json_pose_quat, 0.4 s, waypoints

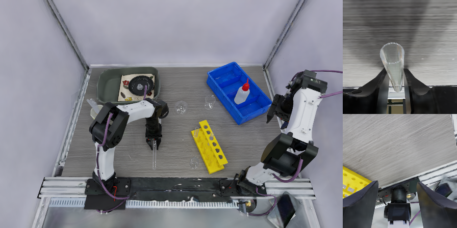R 229 -427 207, 14 -7 -99, -46 -89 0, 54. L 196 103 11, -27 -2 -96, 3 -100 1, 18. Camera -171 -10 951, 51 3 -86, 1 -100 -2
{"right": {"position": [0.229, -0.427, 0.207], "rotation": [0.017, 0.968, -0.239, 0.078], "gripper": 0.054}, "left": {"position": [0.196, 0.103, 0.011], "rotation": [0.007, 0.991, 0.012, -0.136], "gripper": 0.018}}

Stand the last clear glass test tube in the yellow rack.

{"right": {"rotation": [0.018, 0.968, -0.239, 0.078]}, "left": {"position": [0.193, 0.112, 0.043], "rotation": [-0.007, 0.990, 0.008, -0.143], "gripper": 0.000}}
